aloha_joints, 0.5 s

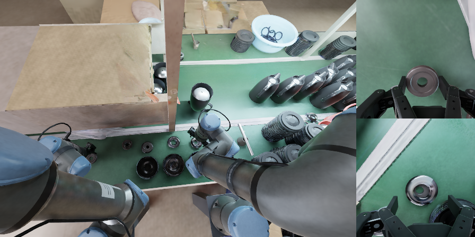R joints -60 -106 -144 -19 90 75, 370 -184 52, 0 1 -100, -71 -70 -1, 88. L joints -41 -108 -144 -18 90 -12, 330 427 44, 0 0 -100, 87 -50 0, 61. Camera 162 -2 896, 40 -9 -91, -10 -99 5
[-0.713, -1.888, -2.518, -0.308, 1.570, -0.207, 0.70, -1.040, -1.853, -2.511, -0.340, 1.568, 1.310, 1.00]

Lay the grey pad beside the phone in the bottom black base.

[-0.901, -1.837, -2.574, -0.302, 1.570, -0.394, 0.25, -1.040, -1.856, -2.513, -0.338, 1.568, 1.307, 1.00]
